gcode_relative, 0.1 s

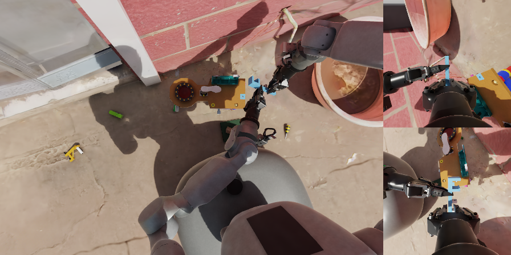R 406 -260 211, -23 29 -93, 84 -41 -34, 21. L 426 -225 225, 69 -59 -43, -10 51 -86, 12. Camera 312 99 1142, 5 -2 -100, -32 -95 0

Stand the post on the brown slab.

T1 G91 G1 X0.7 Y0.6 Z0.2 A0.0 B-0.1 C0.2 S23.6
T2 G91 G1 X-0.4 Y-0.6 Z0.1 A0.0 B0.0 C0.0 S0.0
